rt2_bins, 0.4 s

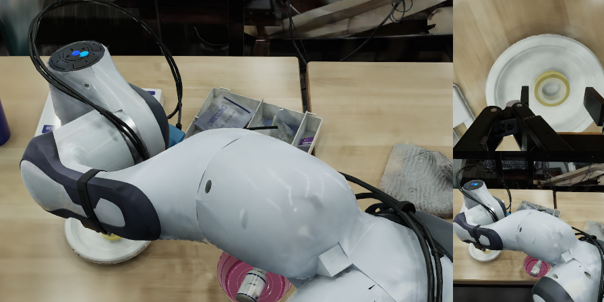R 578 176 61, 0 1 -100, -71 70 1, 62. Camera -16 208 900, 60 -23 -77, -37 -93 -1

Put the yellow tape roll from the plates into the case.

0 128 128 128 128 128 128 78
